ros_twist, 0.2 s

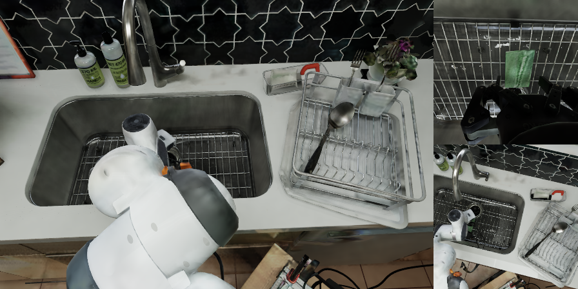R 189 586 91, 1 2 -100, -70 71 1, 88. Camera 2 143 993, 40 36 -84, 67 -75 0

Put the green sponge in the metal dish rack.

twist: {linear: {x: 0.004, y: 0.002, z: -0.001}, angular: {x: 0.01, y: -0.01, z: 0.00}}
gripper: {position: 0.088}
